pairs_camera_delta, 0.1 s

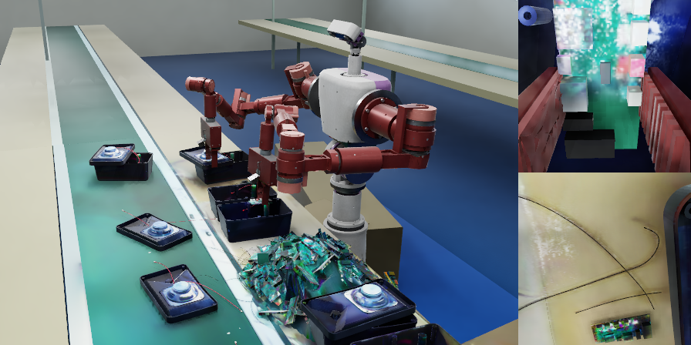R -189 -50 2274, -1 94 34, -31 -33 89, 92. L 11 89 1934, -6 94 32, -45 -31 84, 31. Camera 874, 0 -94 -34

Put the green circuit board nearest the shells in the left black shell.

R: position x=+0 y=+0 z=+0 rotation rx=-0.1 ry=+0.0 rz=+0.1 | L: position x=-8 y=-6 z=+14 rotation rx=-1.1 ry=+0.5 rz=+1.6 grip=-31
